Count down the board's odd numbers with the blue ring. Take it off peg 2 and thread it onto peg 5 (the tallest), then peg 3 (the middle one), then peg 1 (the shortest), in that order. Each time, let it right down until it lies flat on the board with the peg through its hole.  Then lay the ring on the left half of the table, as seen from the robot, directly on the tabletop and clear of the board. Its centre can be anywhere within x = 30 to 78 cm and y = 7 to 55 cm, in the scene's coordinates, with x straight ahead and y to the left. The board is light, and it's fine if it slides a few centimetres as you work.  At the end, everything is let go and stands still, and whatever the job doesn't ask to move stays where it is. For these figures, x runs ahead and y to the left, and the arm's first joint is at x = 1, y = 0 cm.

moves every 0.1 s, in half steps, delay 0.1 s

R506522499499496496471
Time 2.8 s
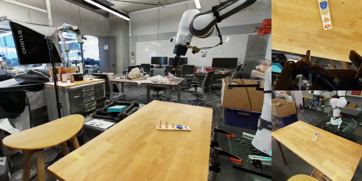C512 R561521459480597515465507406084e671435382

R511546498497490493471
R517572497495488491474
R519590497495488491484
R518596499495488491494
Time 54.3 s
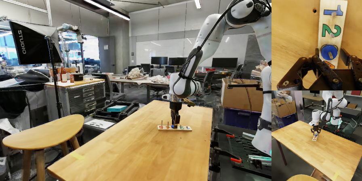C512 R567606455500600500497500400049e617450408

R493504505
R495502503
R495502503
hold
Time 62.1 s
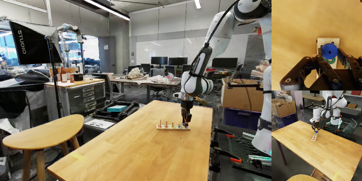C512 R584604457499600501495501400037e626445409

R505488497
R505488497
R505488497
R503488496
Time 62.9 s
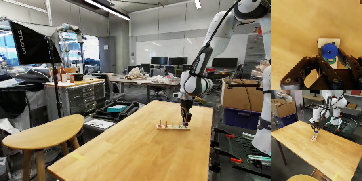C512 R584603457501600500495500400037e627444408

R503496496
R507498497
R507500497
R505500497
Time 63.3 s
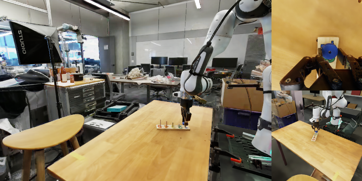C512 R585602456501600500495500400037e628444408

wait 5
R497504504
R495506505
R495510505
R495512505
R495518505
R495524505
R495526505
R497526506
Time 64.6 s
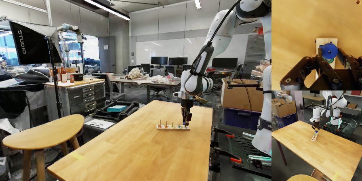C512 R585602456501600500495500400037e628444408

R497522508
R497520508
R494518509
R494516509
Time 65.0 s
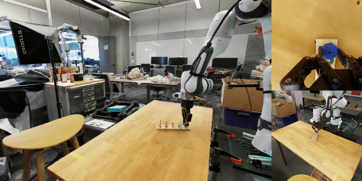C512 R585604456501600500495500400037e627444408

R495516507
R497512508
R497510508
R497510506
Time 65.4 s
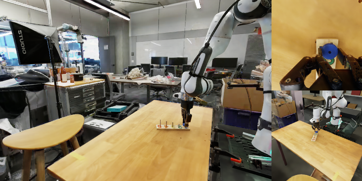C512 R585604456500600500495500400037e626445409

R499510504
R502510502
R500506500
R498496500
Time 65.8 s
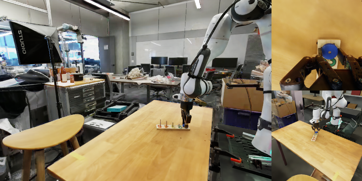C512 R585607457501600500495500400037e624446410

R496488499
R498488498
R498488498
R498488498
R498494498
R501500496
R501500496
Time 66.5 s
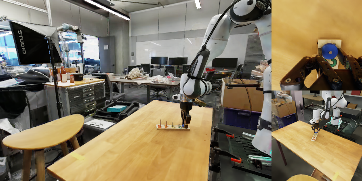C512 R585607457501600500495500400037e624447410

hold
R504500499500502502514
R507502497500502502512
R509502497500500500512
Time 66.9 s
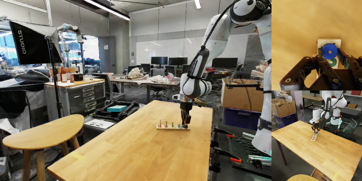C512 R584607457500600500494500400044e624447411

R509502497500500500505
R507502495
R507502495
R507500495
R507500495
R505500497
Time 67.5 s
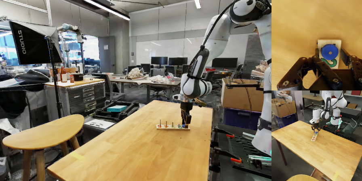C512 R585607457500600500494500400049e624447411

hold
hold
hold
hold
R500498500500500500460
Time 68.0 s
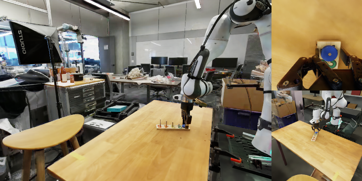C512 R585607457500600500494500400047e624447411

R500498500500500500460
R500498498500500500460
R503498496500500500463
R507490493500500500463
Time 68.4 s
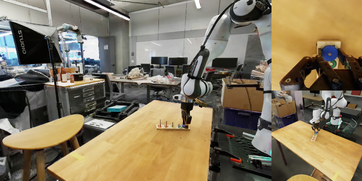C512 R585607457500600500494500400037e624446411

R510482489500500500463
R510466489
R507450493
R495446479
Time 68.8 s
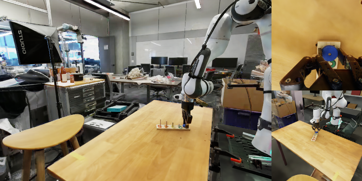C512 R586605457499600501495501400037e626445409

R484446461
R470460436
R461474419
R466486425
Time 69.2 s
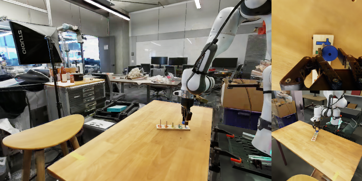C512 R582599451498600501496501400037e631442405

R464494423
R460498423
R463498429
R458498424
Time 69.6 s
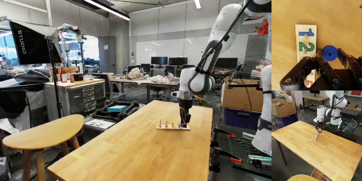C512 R574598439498600501496501400037e630441401

R456498422
R459498428
R455498428
R449500427
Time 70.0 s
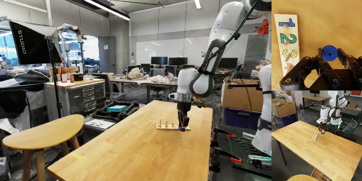C512 R568598427498600500496500400037e629441398

R452500433
R452512435
R457522442499502494490
R460530449499502494490
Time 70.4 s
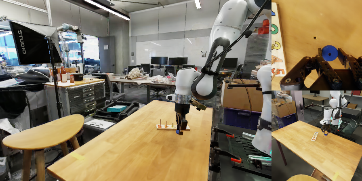C512 R563598418497600500496500400037e628442396

R471530467501504494490
R478538484501504494490
R485544495501504494490
R486546502
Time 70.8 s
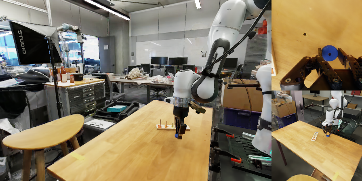C512 R561601414499600500496500400037e623443395

R486546502
R486544502
R486536502
R488534502
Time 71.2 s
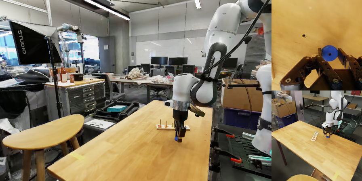C512 R561605414500600500497500400037e620445395

R487532504
R487534504
R487530504
R488524502
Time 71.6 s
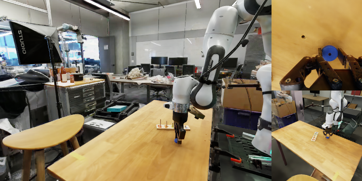C512 R561608414500600500496500400037e618447396

R488520502
R488516502
R488514502
R489514502
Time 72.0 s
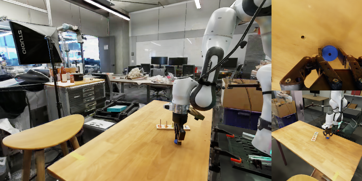C512 R560608414500600500496500400037e616448396

R491512503
R494510501
R496506501
hold
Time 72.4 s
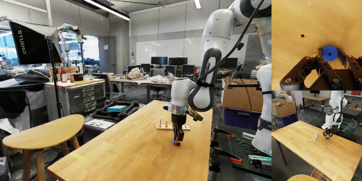C512 R559610414500600500495500400037e615449396

hold
hold
hold
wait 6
R502500498500500500518
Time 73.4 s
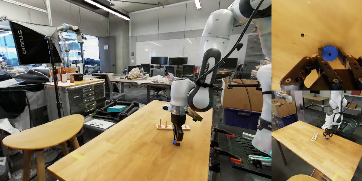C512 R559610414500600500494500400037e614449396

R502500498500500500518
R502488498500500500531
R502476500500500500523
R502446500500500500522
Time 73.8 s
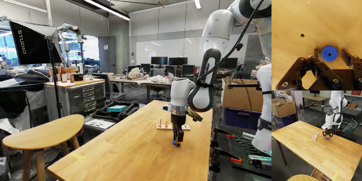C512 R559610414500600500494500400067e616448396

R502418500500500500513
R502402500500500500514
R504396501502498502508
R509420497502498502506
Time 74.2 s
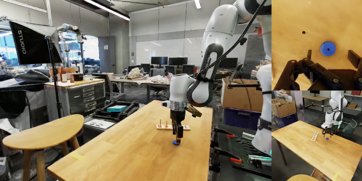C512 R557602415500600499494499400084e620445396

R515446494
R519470493
R519482495
R515488496
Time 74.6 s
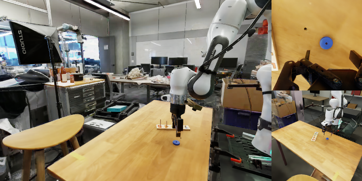C512 R557597414500600499494499400084e626442395

R512486498
R511486498
R507486497
R504490499
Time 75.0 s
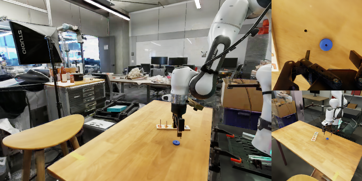C512 R559595414500600500494500400084e628441394

R502496500
hold
hold
R498504502
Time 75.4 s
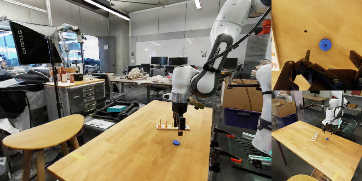C512 R560595414500600500494500400084e629441394

R498504502
R498504502
R498504502
R498504502
R498504502
R498504502
R498504502
R498504502
R498504502
R496502501
R496502501
R494500501
R496500501
R496500501
hold
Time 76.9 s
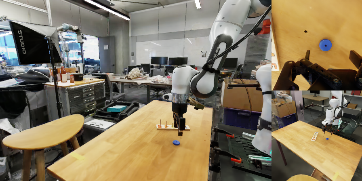C512 R559595414500600500494500400084e629441394

hold
hold
hold
hold
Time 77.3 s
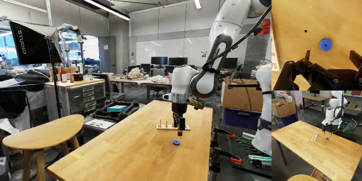C512 R559595414500600500494500400084e629441394

done
